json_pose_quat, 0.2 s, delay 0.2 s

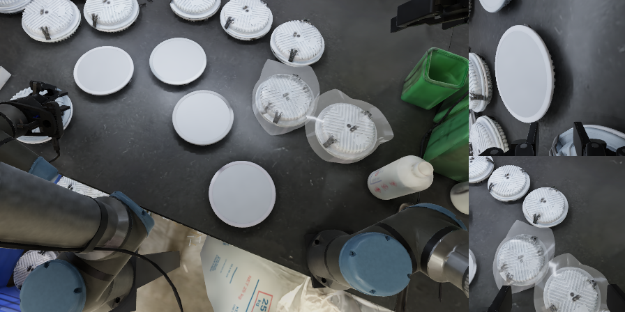R 377 -351 437, 50 3 -87, 4 -100 -2, 87. L 481 416 100, 69 -15 -71, -69 15 -71, 36. Camera 60 -9 757, 32 -6 -95, -8 -100 4
{"right": {"position": [0.377, -0.351, 0.437], "rotation": [0.012, -0.966, -0.016, -0.258], "gripper": 0.087}, "left": {"position": [0.481, 0.416, 0.100], "rotation": [0.241, -0.579, 0.720, -0.296], "gripper": 0.036}}

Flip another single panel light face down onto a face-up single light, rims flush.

{"right": {"gripper": 0.088}, "left": {"position": [0.511, 0.357, 0.076], "rotation": [0.259, -0.624, 0.681, -0.282], "gripper": 0.038}}
